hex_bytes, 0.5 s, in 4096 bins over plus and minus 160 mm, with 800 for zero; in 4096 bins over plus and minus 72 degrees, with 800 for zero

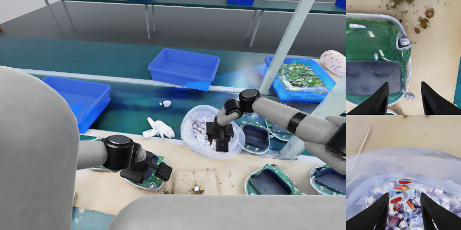R 183 600 416, 0 100 -8, -99 1 12, 39. L -112 569 255, -5 100 -4, -31 -5 -95, 39. Base. Camera 651, 0 72 70, 100 0 0

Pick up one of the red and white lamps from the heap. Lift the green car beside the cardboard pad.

82D8098EE7FE8017FC92A7ED7FA95F8047EC7FC932800800800
